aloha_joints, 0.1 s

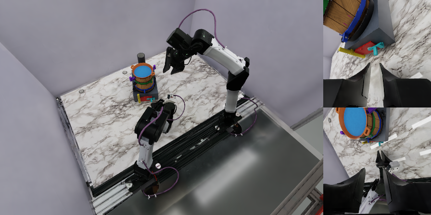R joints 39 104 130 -82 16 63, 324 -56 321, 58 15 -80, -35 -84 -41, 42. L joints -57 110 37 55 -43 30, 332 37 56, 95 -21 -23, -31 -68 -66, 20. Camera -183 311 940, 45 -29 -85, -54 -84 0
[-0.995, 1.925, 0.649, 0.954, -0.750, 0.527, 0.23, 0.686, 1.815, 2.274, -1.432, 0.274, 1.106, 0.51]

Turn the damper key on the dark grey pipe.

[-0.997, 1.922, 0.648, 0.941, -0.761, 0.527, 0.22, 0.686, 1.815, 2.274, -1.432, 0.274, 1.106, 0.51]
